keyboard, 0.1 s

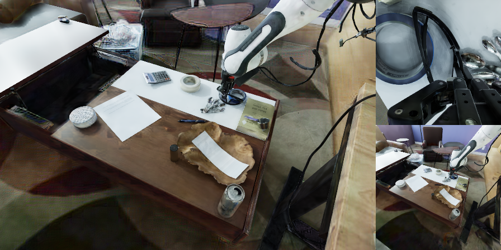R 209 656 757, 1 100 0, -72 0 -69, 5. Camera 696, 2 76 65, 100 -3 0

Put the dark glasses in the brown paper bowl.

> a1 r10 s1 x5
